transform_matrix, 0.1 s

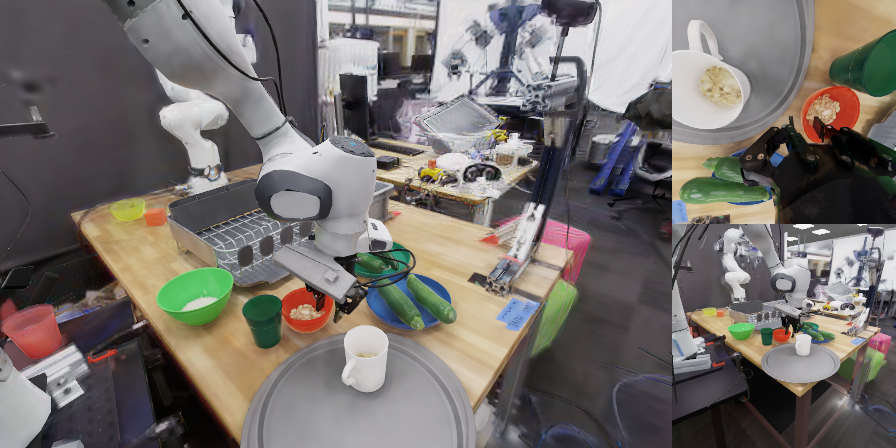R 511 -77 53, -6 18 -98, -32 93 19, 40. Camera 235 -518 497, 51 74 -44, 81 -59 -5
matrix: -0.947 -0.317 -0.056 0.511 -0.322 0.929 0.180 -0.077 -0.005 0.188 -0.982 0.053; gripper: 0.040

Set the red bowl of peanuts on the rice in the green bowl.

matrix: -0.941 -0.331 -0.072 0.505 -0.339 0.920 0.198 -0.076 0.001 0.211 -0.977 0.045
